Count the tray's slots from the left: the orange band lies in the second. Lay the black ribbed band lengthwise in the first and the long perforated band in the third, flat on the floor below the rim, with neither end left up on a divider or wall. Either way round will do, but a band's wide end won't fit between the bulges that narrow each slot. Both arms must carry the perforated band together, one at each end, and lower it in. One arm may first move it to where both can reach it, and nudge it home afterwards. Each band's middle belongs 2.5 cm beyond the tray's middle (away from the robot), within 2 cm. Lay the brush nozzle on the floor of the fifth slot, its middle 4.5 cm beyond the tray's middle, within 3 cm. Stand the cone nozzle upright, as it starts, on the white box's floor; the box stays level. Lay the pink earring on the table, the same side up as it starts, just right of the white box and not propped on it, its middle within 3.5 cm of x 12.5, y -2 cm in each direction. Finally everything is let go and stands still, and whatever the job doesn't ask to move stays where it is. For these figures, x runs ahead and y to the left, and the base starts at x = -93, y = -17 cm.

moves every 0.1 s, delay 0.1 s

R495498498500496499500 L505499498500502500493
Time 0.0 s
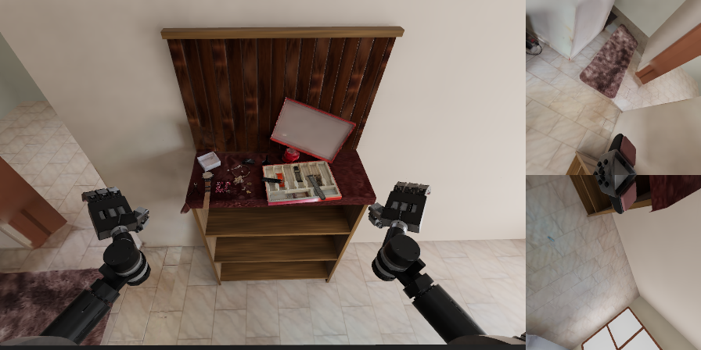C547 R620697378482561578598507517117e623654256 L372699372516562577599493485122e377654254 E500547

R489495496501492498500 L510497495499504500493
R480491489502484497492 L520494489498508501496
R471488485502477496492 L527491486498511501494
R465485478503471496493 L536489481497515501493
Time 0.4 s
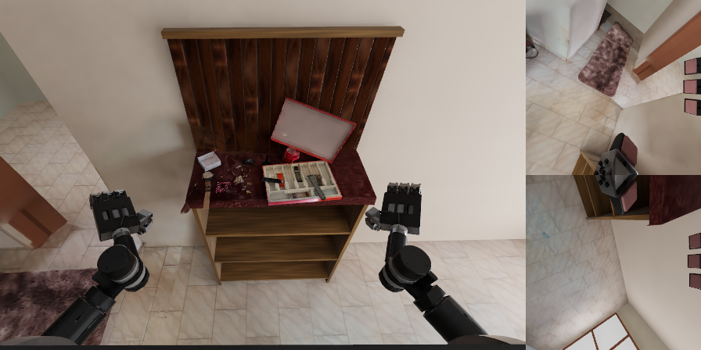C547 R611693374467560573592502540109e632653249 L380696369524564573596494473110e374655249 E500547

R459482473503466495492 L544486477497517502492
R459482469502465494492 L547485476497518502493
R459481467502465495491 L548485475497519502491
R459481465501465495493 L548485475497520502493
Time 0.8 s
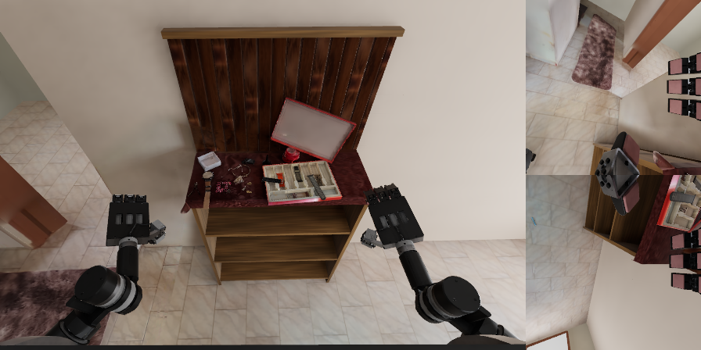C547 R591685361437560549558495581093e654647240 L400689359540568561585495448094e369655241 E500547

R459481464501465495492 L548485475497520503490
R460480463501466495492 L548484474497519503493
R461481462500466493491 L548484474497519503491
R461481461500465493493 L548484475498519503493
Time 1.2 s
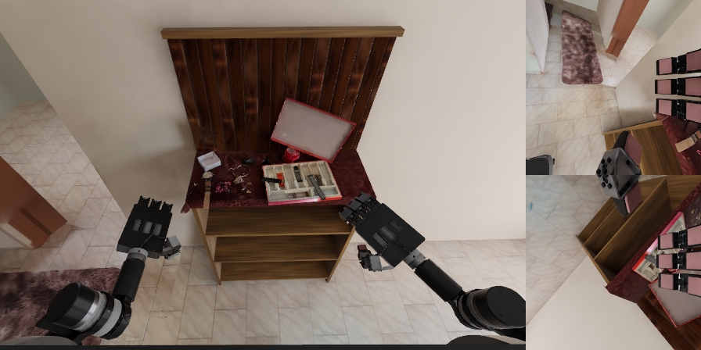C547 R572677344426566511508492599077e670636242 L421682347552573543566496425075e363654238 E500547

R461480460501465493492e515483522 L548484475499519503491
R460480458502466493493 L548484475499519503494
R461480457503466493491 L547483475498519503491e487492535
R461480455503466493493 L546484476499519503494e489490544
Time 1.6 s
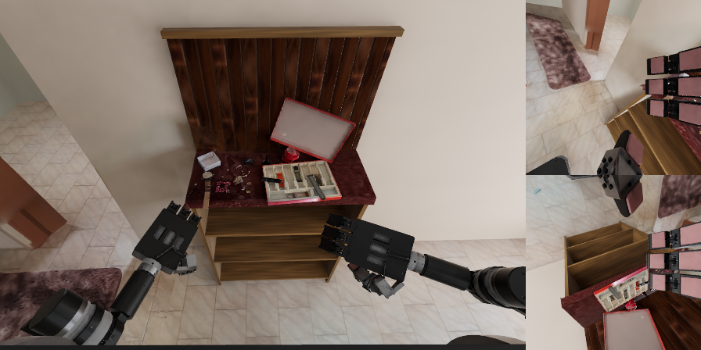C547 R554669324437573474454493589061e675630254 L442676336559577525543496410057e359653245 E500547

R461480454504466493492 L545483478500519504492
R467482459504470495495e479503536 L538486480500515503496
R471485464504475496494e474507530 L532488483500512502495e503490537
R479490475503483497500 L522492489500509502500e501488537
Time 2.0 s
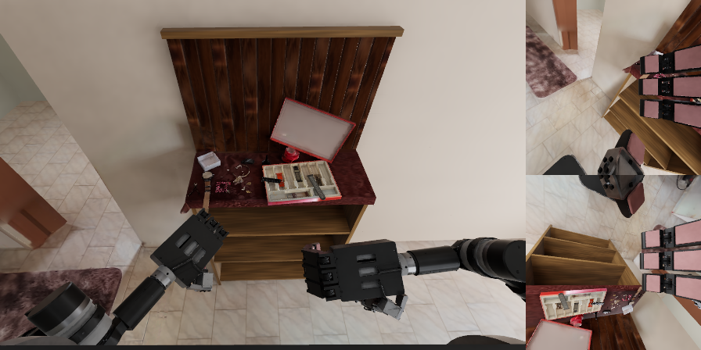C547 R540662305461580454420495559048e669629269 L458670327559580510521497402044e358649259 E500547

R487493484502489498500 L514493495501506502500
R494496492501495499500 L506498497
R498498498e496505497 L502499499e499498505
Re497505495 Le498498504
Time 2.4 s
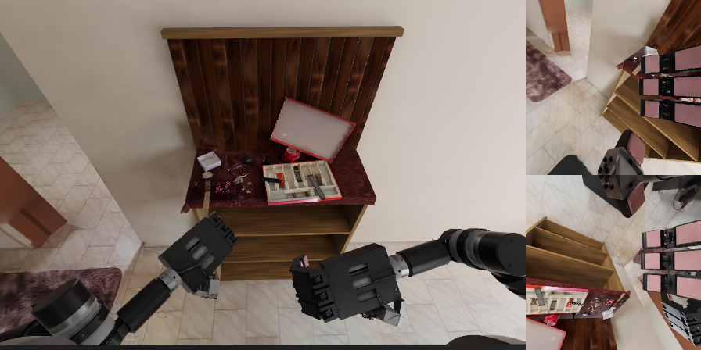C547 R537660301467582452414496551048e665629274 L462668325558581508516498401044e359647267 E500547

hold
hold
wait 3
R500508500e500508499 L500508500e498506500
R500515500e500515499 L500515500e498513500
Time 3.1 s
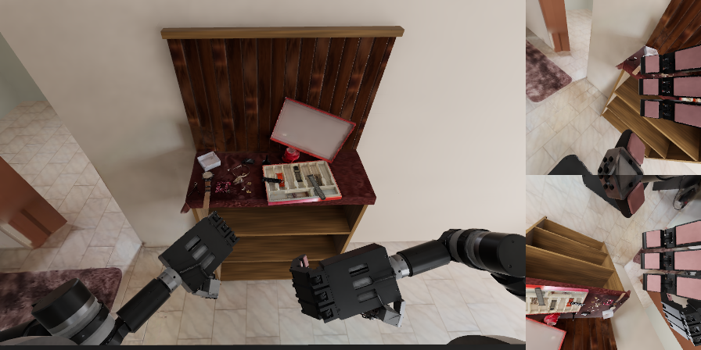C547 R536661301467581452414495551048e664632273 L462669325558581508515498401044e359648267 E500547

R500518500e500518500 L500518500e498518500
R500517500e501518500 L500517500e498518500
R500517500e501518500 L500517500e498518500
R500518500e501518500 L500518500e498518500
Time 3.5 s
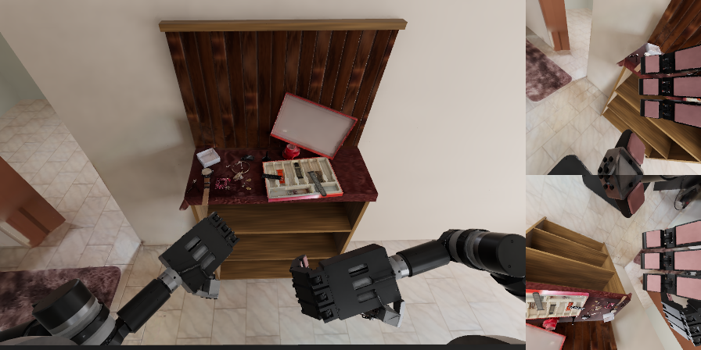C547 R537662303467581452414495551048e664632274 L462670327558581508515498401044e359648269 E500547

R500518500e501518500 L500518500e498518500
R500518500e500518500 L500518500e498518500
R500517501e500518500 L500518500e498518500
R500517500e500518500 L500518501e498518500
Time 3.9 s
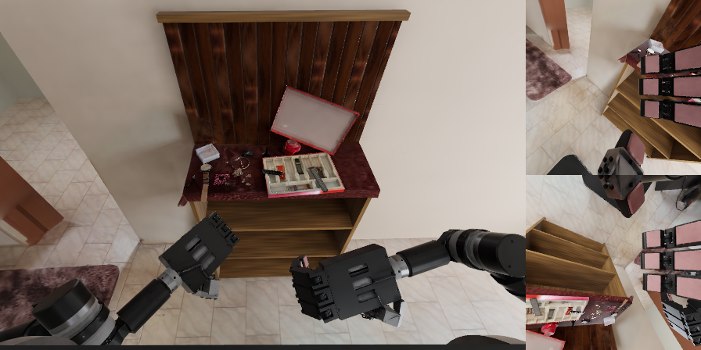C547 R535661303467581452414495552048e663631275 L461669327558581507515498401044e358648270 E500547

R500518500e501518499 L500517501e498518500
R500518500e501518500 L500517500e498518500
R500518500e501518500 L500518500e498518500
R500518500e501518500 L500518500e498518500
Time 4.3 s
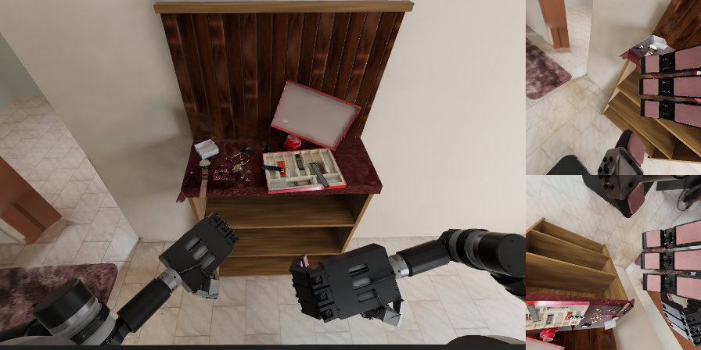C546 R535661303467581452415495552048e662632274 L461670328558581507515498401044e357648271 E500547

R500518500e501518499 L499518500e498518500
R500517500e500518499 L499518500e498518500
R500517500e501518499 L500518500e499518500
R500518500e501518500 L500518500e499518500
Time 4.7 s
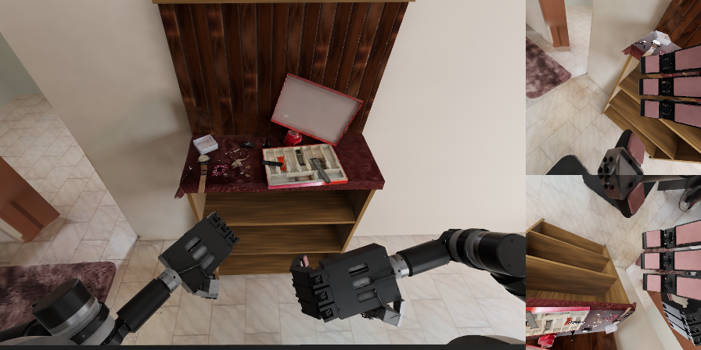C547 R538662304467581452414495551048e665631278 L463670328558581508516498401044e360648269 E500547

R500512500e501512500 L500511500e499512500
R500506500e501506500 L500505500e499506500
R500503500e501503500 L500503500e499503500
R500503500e501504500 L500503500e499504500
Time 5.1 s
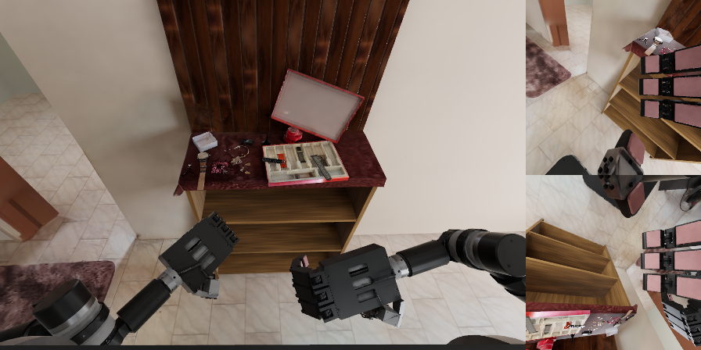C547 R536660303467581452414495551048e663630275 L461668328558581508515498401044e358647269 E500547

R500503500e501505500 L500503500e499505501
R500502500e501505501 L500503500e499506501
R500503500e501504500 L500503500e499505500
R500503500e501503500 L500503500e498503500
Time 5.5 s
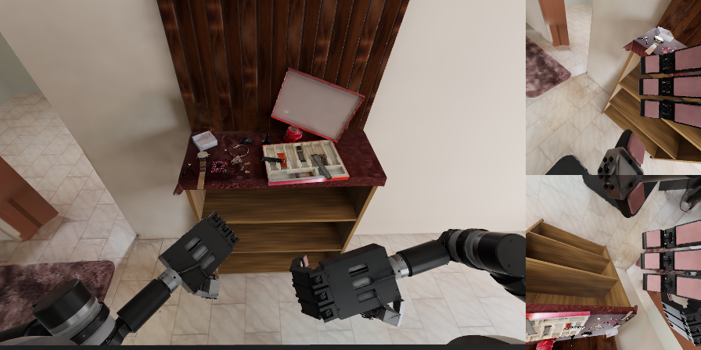C547 R535659304467581452415495552048e662629275 L461667328558581507515498401044e358645271 E500547

R500503500e501504501 L500503500e499504501
R500503499e501505501 L500503500e499505501
R500503499e501505501 L500503500e499506501
R500503501e501504501 L500504500e498505500
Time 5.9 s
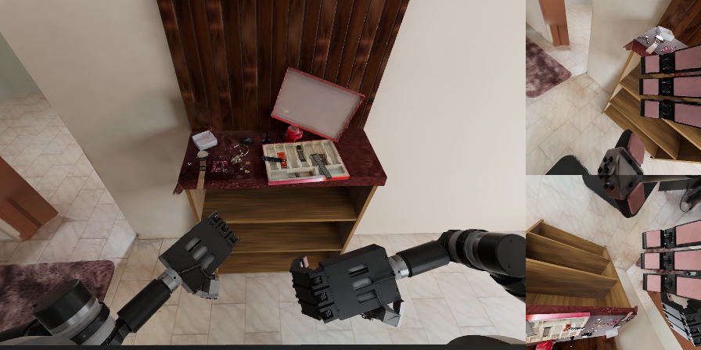C547 R535660303467581452415495552048e662630275 L461668328558581507515498401044e358645270 E500547

R500502501e501503501 L500503500e498503500
R500503500e501504500 L500503500e499504501
R500503499e501505501 L500503500e499505501
R500503499e501505501 L500503500e499506501
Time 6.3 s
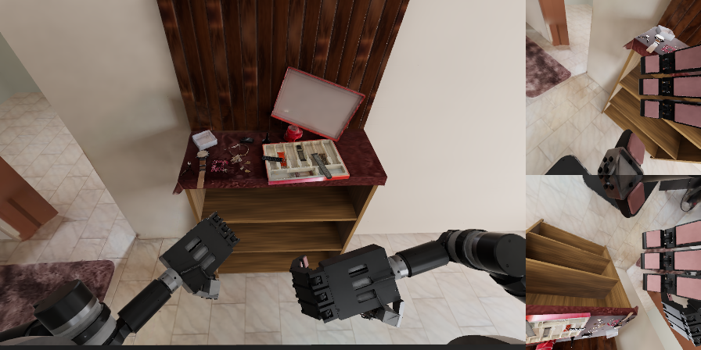C547 R535660303467581452415496552048e662630275 L461668328558581507515498401044e358646271 E500547

R500502501e501504501 L500502500e498504500
Re501501500 Le498501500
Re501501500 Le498501500
Re501501500 Le498501500
Re501501500 Le498501501
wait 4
B505498500
B509497500
B514495501
B518493501
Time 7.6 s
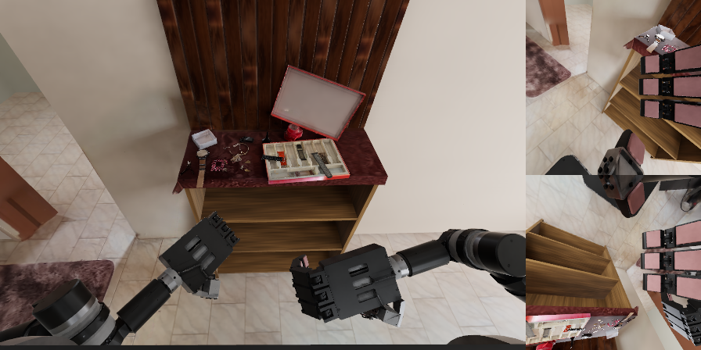C547 R539663304467581452414495551048e666633276 L464671328558581508515498401044e361649270 E500547

B520492501
B521491500
B521491500
B521491501
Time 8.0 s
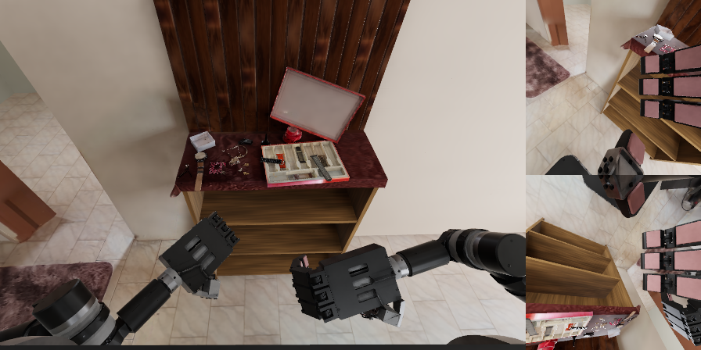C547 R538662304467581452414495551048e666632276 L464670328558581508515498401044e361648270 E500547

B521491501
B521492501
B520492501
B520492501
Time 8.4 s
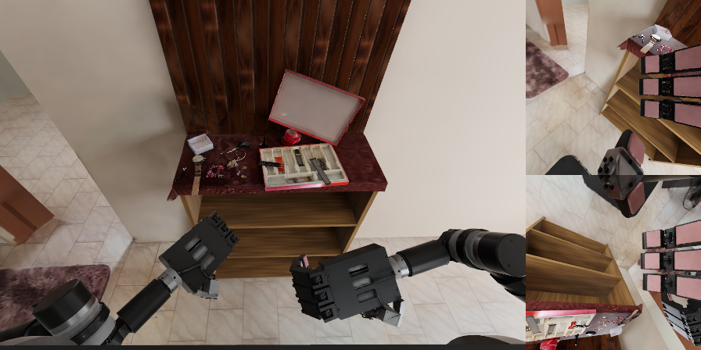C547 R537659305467581452414495551048e664629277 L462667330558581508515498401044e359645272 E500547

B520491501
B521491501
B521491501
B521491501
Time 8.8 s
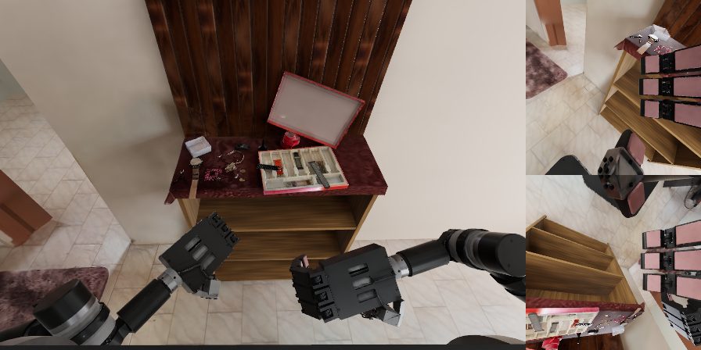C547 R533662301467581452414495551048e660633274 L458671325558581508516498401044e355649267 E500547

B521491501
B521491501
B521491501
B521492501
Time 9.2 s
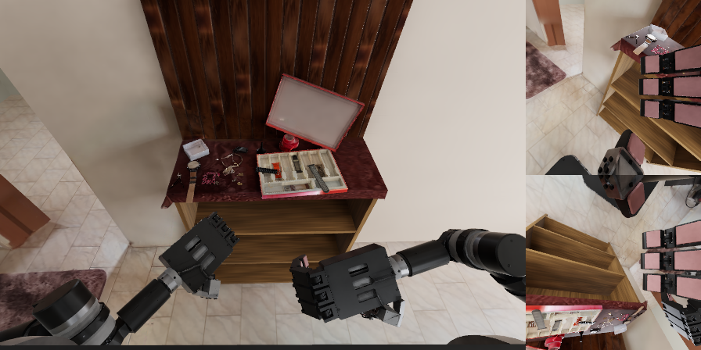C547 R534660303467581452414495551048e662630274 L460668327558581508515498401044e357646269 E500547

B521492501
B521492501
B521491501
B521491501
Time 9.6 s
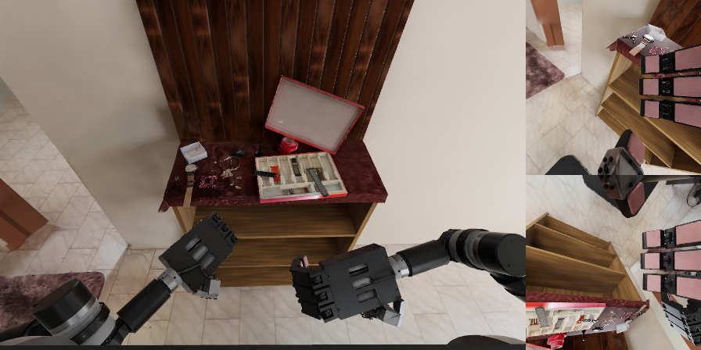C547 R538659301467581452415495552048e665629271 L464667326558581507515498401044e360645268 E500547

B521491501
B520491501
B520491501
B520491501
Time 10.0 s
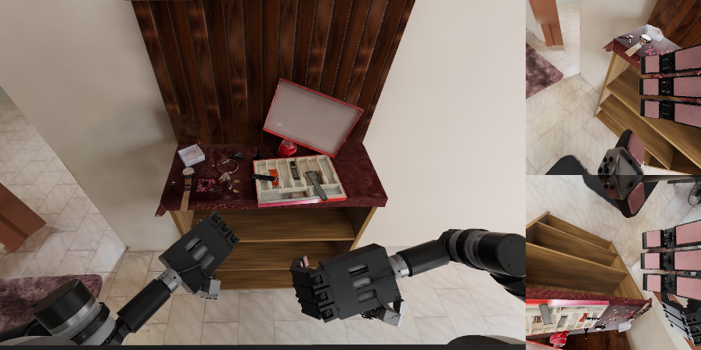C546 R539659307468581452413495550048e666630281 L464668330558581509517498402044e362646270 E500547

B521491501
B521492501
B521492501
B521492501
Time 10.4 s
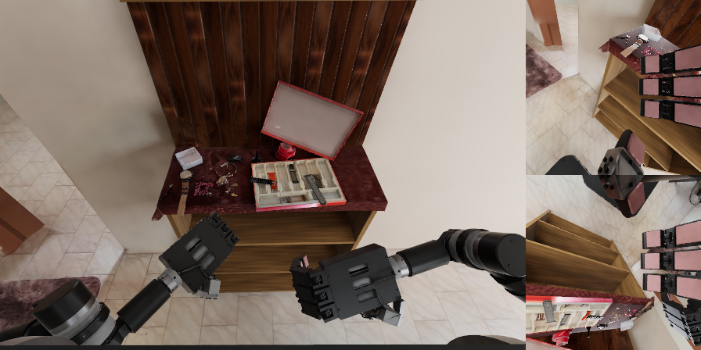C546 R539659301468581451413495550048e666629275 L463667324558581509517498402044e362645264 E500547

B521491501
B521491501
B521491502
B521491501
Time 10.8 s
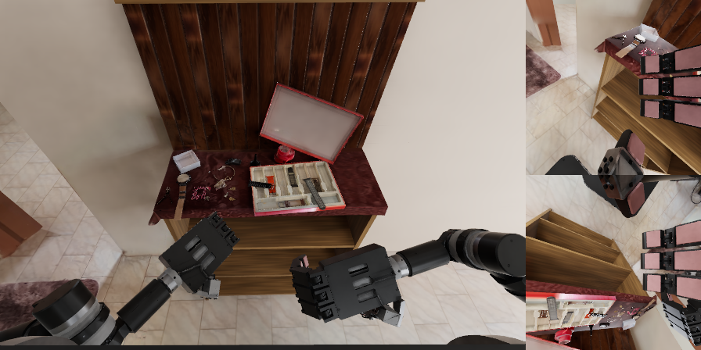C547 R536660303467581452414495551048e663630276 L461668327558581508516498401044e358646268 E500547

B521491501
B521491501
B521491501
B521492501
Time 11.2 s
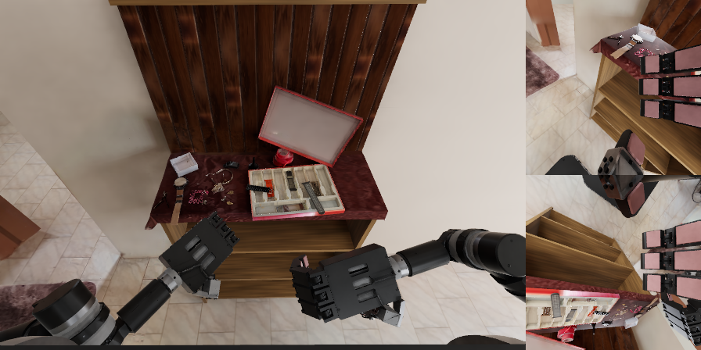C547 R538659305467581452414495551048e665629277 L463667330558581508515498401044e360645272 E500547

B520492502
B520492502
B520491501
B521491501
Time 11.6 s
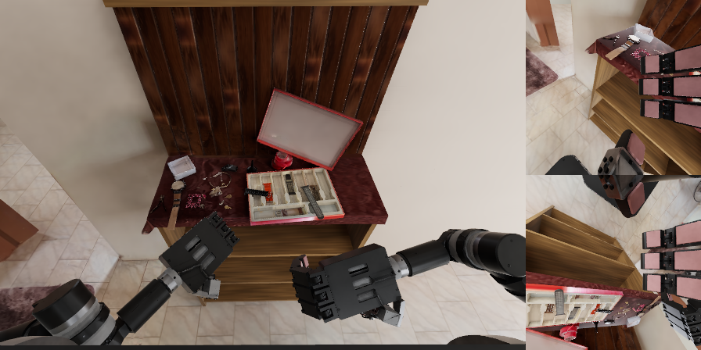C547 R538661304467581452414495551048e665631276 L463669328558581508516498401044e360647270 E500547

B521491501
B521491501
B521491501
B521491501
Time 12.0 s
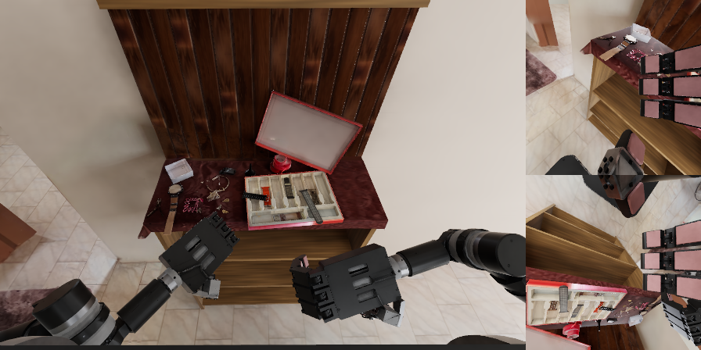C547 R534658305467581452414495551048e661629277 L459667329558581508516498401044e356645270 E500547

B521491501
B521492501
B521492501
B521492501
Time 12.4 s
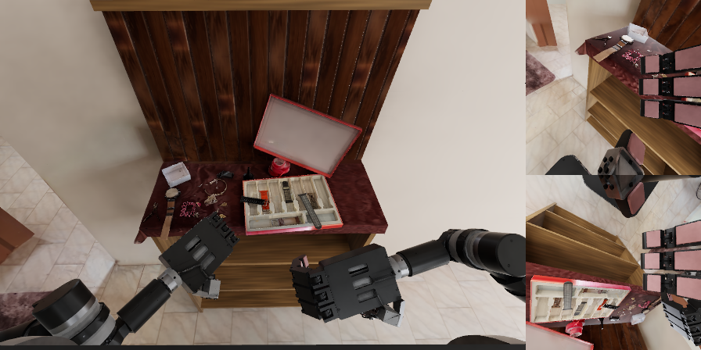C547 R537660308467581452414495551048e664631279 L462669332558581508515498401044e359647274 E500547

B521491501
B520491501
B520491501
B520491501
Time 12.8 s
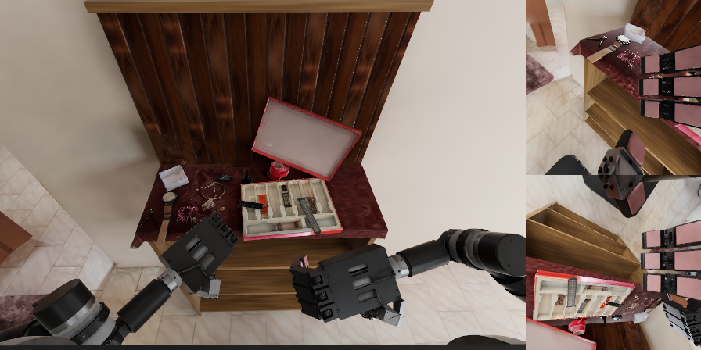C547 R537660304467581452414495551048e664631276 L462669328558581508515498401044e359647270 E500547

B521491501
B521491502
B521491502
B521492501
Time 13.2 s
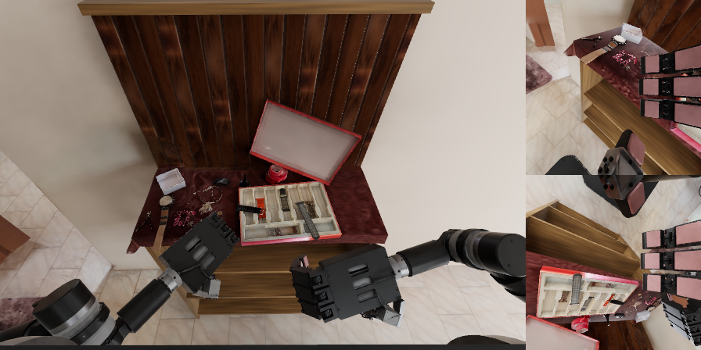C547 R537661304467581452415495552048e664631275 L462669329558581507515498401044e359647271 E500547

B521492501
B521492501
B521491501
B521491501
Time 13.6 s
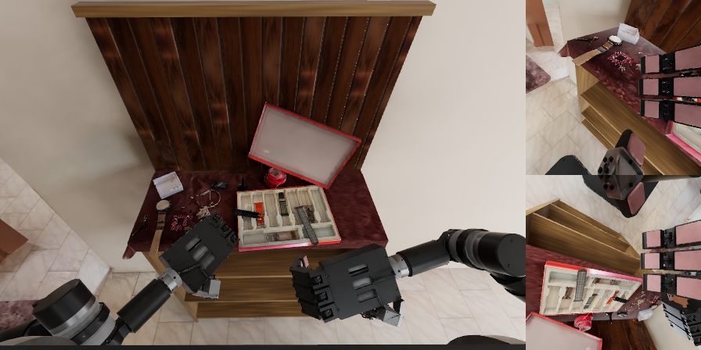C547 R537661306467581452414495551048e664631278 L462669330558581508516498401044e359647272 E500547

B521491501
B521491501
B521491501
B521491501
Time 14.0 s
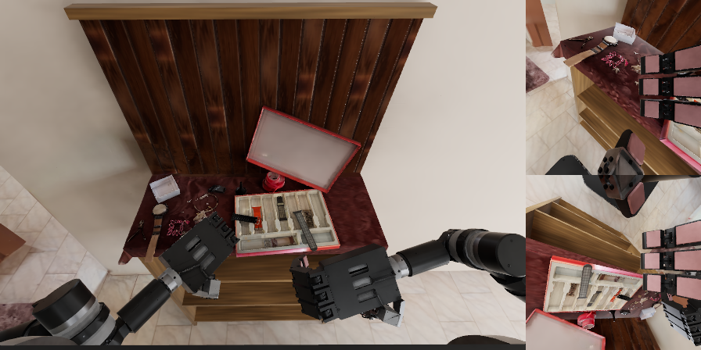C547 R537658303467581452415495552048e664629274 L463667328558581507515498401044e359645271 E500547

B520491501
B520492501
B520492501
B521492501
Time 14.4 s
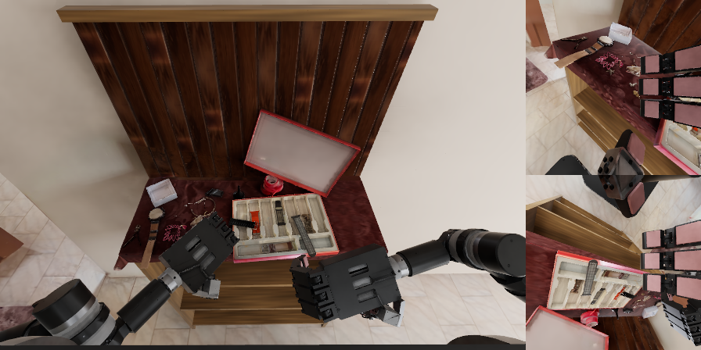C547 R538661303467581452414495551048e666631277 L463669327558581508516498401044e361647268 E500547

B521491501
B521491501
B521491502
B521491501
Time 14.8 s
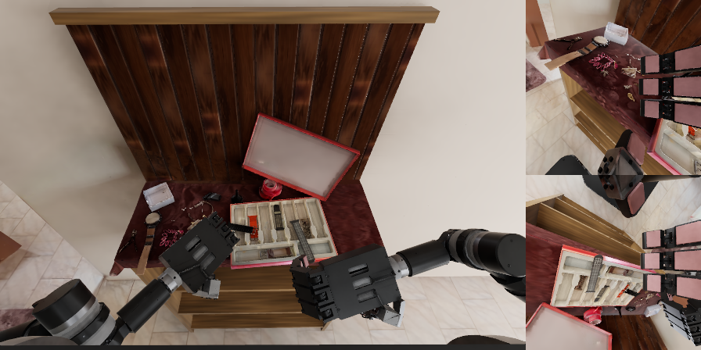C547 R538662309467581452414495551048e666632281 L464670332558581508516498401044e361648274 E500547

B521491501
B521491501
B521491501
B521492501
